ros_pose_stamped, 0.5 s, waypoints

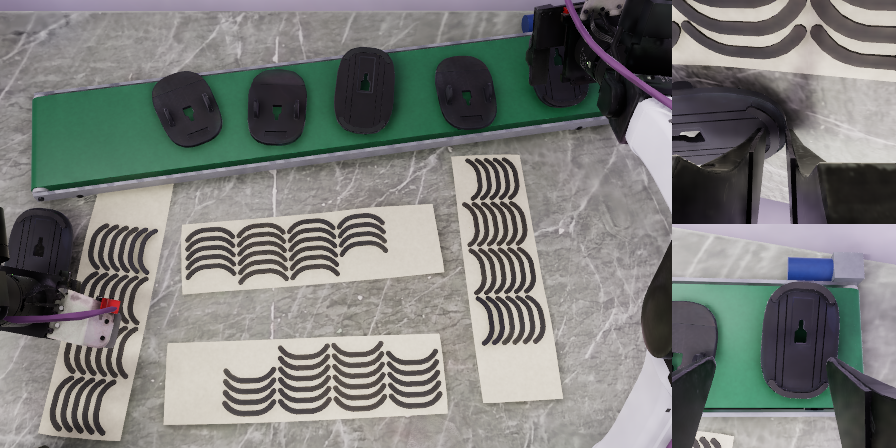R 580 -312 137, 85 15 -51, 20 -98 4, 85. L 245 376 21, 26 -6 -96, -95 15 -26, 16. Camera 2 -5 863, 39 -1 -92, 3 -100 2
right_pose: {position: {x: 0.5803, y: -0.3116, z: 0.1366}, orientation: {x: -0.864, y: -0.095, z: -0.494, w: 0.033}}
right_gripper: {position: 0.0853}
left_pose: {position: {x: 0.2447, y: 0.3760, z: 0.0213}, orientation: {x: -0.644, y: 0.753, z: -0.106, w: 0.080}}
left_gripper: {position: 0.0158}

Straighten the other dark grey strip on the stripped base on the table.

right_pose: {position: {x: 0.5667, y: -0.2448, z: 0.1512}, orientation: {x: -0.910, y: -0.069, z: -0.409, w: 0.026}}
right_gripper: {position: 0.0789}
left_pose: {position: {x: 0.2445, y: 0.3759, z: 0.0214}, orientation: {x: -0.644, y: 0.753, z: -0.106, w: 0.080}}
